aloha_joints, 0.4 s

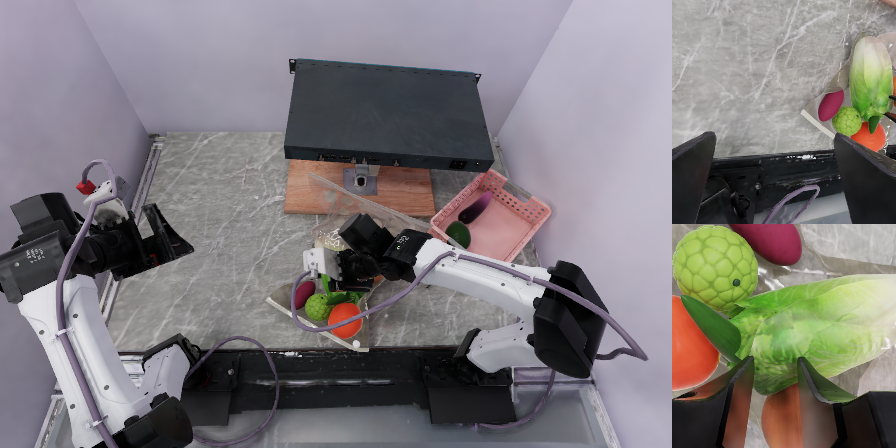R joints 52 82 54 -32 -15 -42, 183 -34 102, 10 55 -83, 98 9 17, 32. L joints 30 52 70 -78 33 6, 175 304 260, 64 -27 -72, 11 -90 43, 88. Camera -122 9 855, 52 -3 -86, -2 -100 2
[0.532, 0.908, 1.221, -1.369, 0.584, 0.102, 0.99, 0.915, 1.432, 0.937, -0.551, -0.262, -0.727, 0.36]

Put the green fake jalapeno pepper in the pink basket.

[0.532, 0.908, 1.221, -1.369, 0.584, 0.102, 1.00, 0.895, 1.413, 1.030, -0.756, -0.483, -1.065, 0.38]
